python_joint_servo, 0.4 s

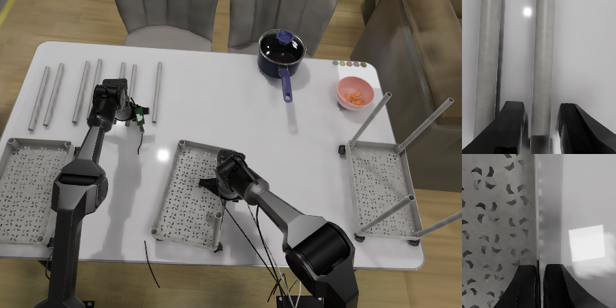R joints 36 116 -87 -7 55 54, 340 -44 59, 12 -2 -99, -14 -99 0, 2. L joints -3 161 -150 4 65 -12, 602 285 16, 39 4 -92, 8 -100 -1, 22. Camera -3 -2 919, 48 -4 -88, 5 -100 8
right.servo_j([0.634, 2.026, -1.526, -0.122, 0.962, 0.938])
right.gripper.move(0.002)
left.servo_j([-0.056, 2.808, -2.620, 0.072, 1.138, -0.213])
left.gripper.move(0.022)

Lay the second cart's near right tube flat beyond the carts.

right.servo_j([0.632, 2.035, -1.523, -0.121, 0.979, 0.937])
right.gripper.move(0.000)
left.servo_j([-0.058, 2.736, -2.493, 0.073, 1.060, -0.214])
left.gripper.move(0.021)
